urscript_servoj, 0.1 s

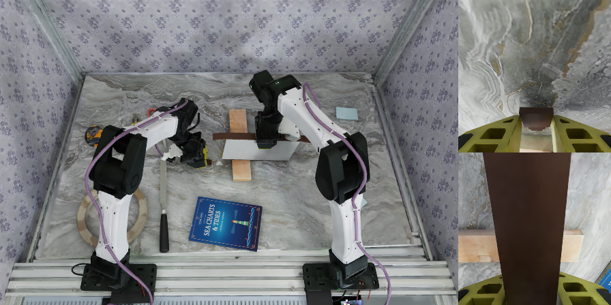R joints 25 122 111 -75 -6 114, 376 -99 126, 1 12 -99, -100 -4 -2, 22. L joints -23 124 87 -47 26 -112, 364 83 21, -8 -43 -90, 100 -3 -8, 20. Camera -144 3 971, 49 0 -87, 0 -100 0
servoj([0.4425, 2.1208, 1.9345, -1.3115, -0.1087, 1.9931]) # right
rq_move(195) # right
servoj([-0.4001, 2.1684, 1.5117, -0.8161, 0.4497, -1.9551]) # left
rq_move(201) # left

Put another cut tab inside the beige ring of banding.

servoj([0.4439, 2.1391, 1.9484, -1.3236, -0.1054, 1.9896]) # right
rq_move(255) # right
servoj([-0.3812, 2.0986, 1.5246, -0.8397, 0.4715, -1.9271]) # left
rq_move(254) # left
